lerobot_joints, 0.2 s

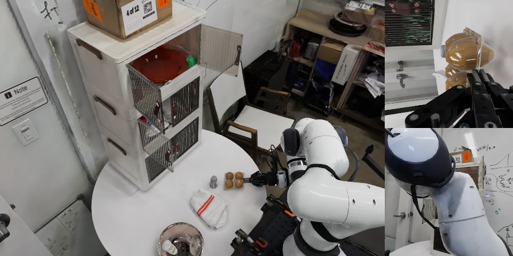R joints -53 95 -10 -75 88 95 100, 406 -278 59, 76 60 -25, -19 -16 -97, 3. Camera 5 539 1357, 48 -50 -72, -72 -69 0
{"j1.pos": -53.2, "j2.pos": 94.6, "j3.pos": -10.0, "j4.pos": -74.8, "j5.pos": 88.5, "j6.pos": 95.4, "j7.pos": 99.6, "grip.pos": 4}

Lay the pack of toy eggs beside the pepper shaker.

{"j1.pos": -53.5, "j2.pos": 95.2, "j3.pos": -9.6, "j4.pos": -73.8, "j5.pos": 87.8, "j6.pos": 96.5, "j7.pos": 100.5, "grip.pos": 48}
